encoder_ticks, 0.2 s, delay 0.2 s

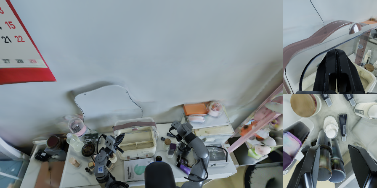R joints -98 -53 71 27 35 87 60, 328 -198 166, 7 5 -100, 54 -84 0, 37. L joints -45 46 40 -31 -47 82 -37, 309 161 325, 75 -66 -2, -66 -75 1, 0. Camera -64 76 1107, 65 -4 -76, -7 -100 -1
928,1441,2851,2353,2447,3036,2732,37,1538,2576,2509,1695,1511,2976,1629,0

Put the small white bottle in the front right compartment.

917,1445,2857,2360,2443,3031,2739,36,1532,2574,2509,1691,1509,2967,1629,0
